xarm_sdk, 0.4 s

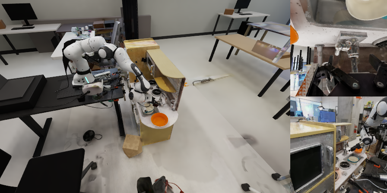R 675 -360 83, 77 22 -60, -25 97 3, 87. Camera 339 -1246 999, 17 72 -67, 97 -23 0
arm.set_servo_cartesian([674.6, -360.3, 83.1, 177.0, 53.3, -167.6])
arm.set_gripper_position(843)

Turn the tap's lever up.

arm.set_servo_cartesian([682.5, -357.4, 76.9, 179.7, 54.0, -162.8])
arm.set_gripper_position(849)
